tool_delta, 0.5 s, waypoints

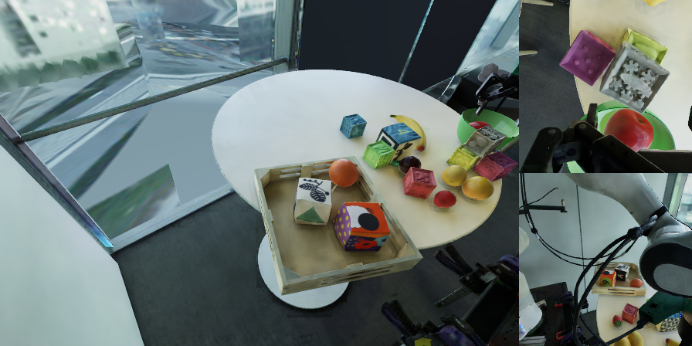R 628 376 557, 0 100 -2, -82 1 57, 84. Camera 518, 0 72 69, 100 0 0

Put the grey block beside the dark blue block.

R519494495498499546501
